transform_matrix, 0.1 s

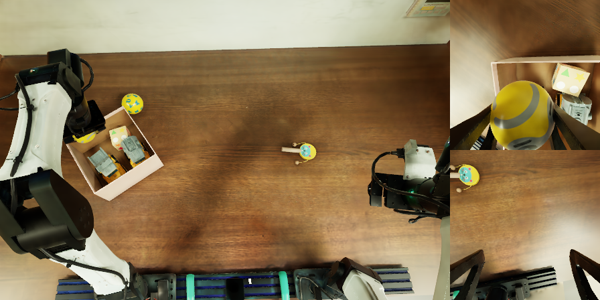R 193 -353 196, 26 -14 -96, -15 -98 10, 95. L 377 379 146, 2 29 -96, 54 -81 -24, 48. Camera 71 25 792, 36 -1 -93, -3 -100 0
right matrix: 0.953 -0.154 0.261 0.193 -0.122 -0.983 -0.136 -0.353 0.278 0.098 -0.956 0.196; gripper: 0.095
left matrix: 0.844 0.535 0.018 0.377 0.508 -0.811 0.289 0.379 0.169 -0.235 -0.957 0.146; gripper: 0.048

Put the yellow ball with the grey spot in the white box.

right matrix: 0.953 -0.154 0.261 0.194 -0.122 -0.983 -0.136 -0.353 0.278 0.098 -0.956 0.196
left matrix: 0.824 0.567 0.019 0.369 0.526 -0.776 0.349 0.389 0.212 -0.278 -0.937 0.129; gripper: 0.005
